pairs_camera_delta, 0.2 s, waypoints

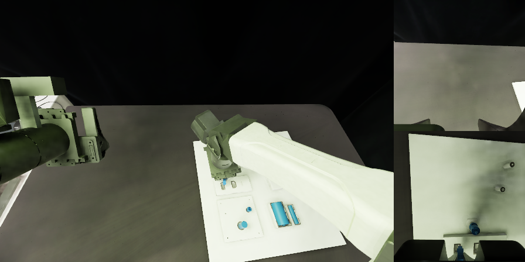R 83 149 516, 9 39 92, 98 -19 -1, 7. L -242 36 374, -3 -24 97, 100 -3 2, 72. Camera 564, 0 -56 -83

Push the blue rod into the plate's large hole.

R: position x=-1 y=+4 z=-3 rotation rx=+2.0 ry=+0.5 rz=+0.8 grip=-7
